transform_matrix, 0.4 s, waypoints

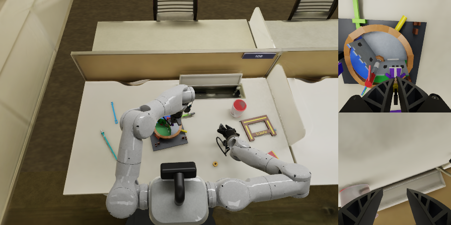R 459 -346 68, 84 8 -53, 11 94 31, 37. L 438 -7 175, -7 17 -98, -96 -26 2, 12. Camera -106 45 1272, 48 -3 -87, -4 -100 1
right matrix: -0.525 0.108 0.844 0.459 0.322 0.944 0.080 -0.346 -0.788 0.313 -0.530 0.068; gripper: 0.037
left matrix: 0.254 -0.965 -0.066 0.438 -0.949 -0.262 0.174 -0.007 -0.185 0.018 -0.983 0.175; gripper: 0.012

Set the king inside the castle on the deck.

right matrix: -0.390 0.629 0.673 0.440 0.562 0.741 -0.367 -0.446 -0.730 0.235 -0.642 0.056; gripper: 0.042
left matrix: 0.240 -0.967 -0.090 0.435 -0.941 -0.254 0.222 -0.007 -0.238 0.032 -0.971 0.131; gripper: 0.000
